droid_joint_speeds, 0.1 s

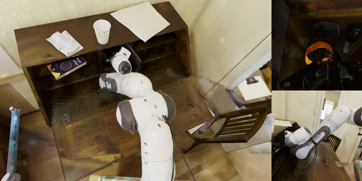R joints 15 53 3 -89 0 193 -6, 823 254 56, 72 24 -65, -36 93 -5, 3. Camera 58 185 1017, 47 -9 -88, 5 -99 13

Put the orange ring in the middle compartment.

[0.00, 0.00, 0.00, 0.00, 0.00, 0.00, 0.00, 1.00]
